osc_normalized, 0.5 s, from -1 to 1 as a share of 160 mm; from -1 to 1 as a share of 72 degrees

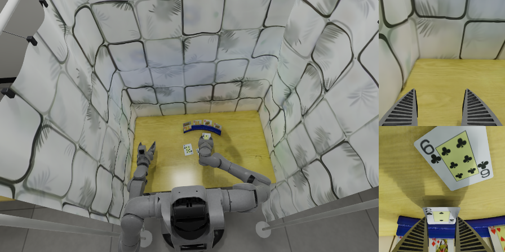R 538 -145 38, 72 -13 -68, 18 98 0, 53. L 494 273 101, 86 0 -50, 1 -100 1, 89. Camera -147 -12 1447, 49 -1 -87, -6 -100 -3

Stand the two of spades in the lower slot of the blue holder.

[0.084, 0.105, 0.022, -0.011, -0.069, 0.066, 0.23, 0.000, 0.000, 0.000, 0.000, 0.000, 0.000, -0.50]
